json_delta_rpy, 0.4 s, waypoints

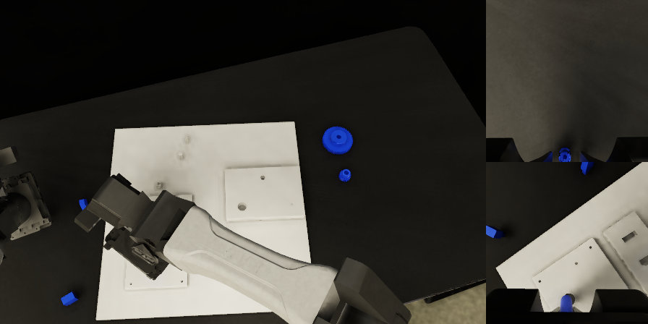R 339 97 52, 19 36 -91, 65 -74 -16, 13. L 499 298 16, 57 5 -82, 9 -100 0, 33. Camera 146 -5 777, 42 -12 -90, -29 -96 0

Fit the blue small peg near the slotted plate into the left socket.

{"right": {"position": {"x": 1.7, "y": -1.3, "z": -2.3}, "rotation": {"roll": -0.4, "pitch": 0.3, "yaw": -0.4}, "grip": 0.00}, "left": {"position": {"x": 0.3, "y": 0.0, "z": 0.1}, "rotation": {"roll": 0.0, "pitch": -0.1, "yaw": 0.0}, "grip": 0.20}}
